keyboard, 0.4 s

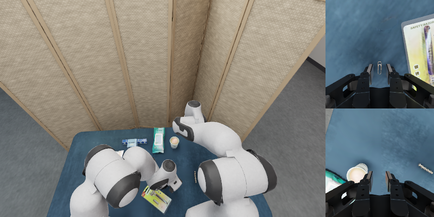R 168 924 572, 0 100 0, 48 0 -88, 25. L 25 1123 308, 0 100 -1, -74 -1 -67, 25. Camera 1145, -1 74 67, 100 1 0

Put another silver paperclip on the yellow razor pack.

L> r1
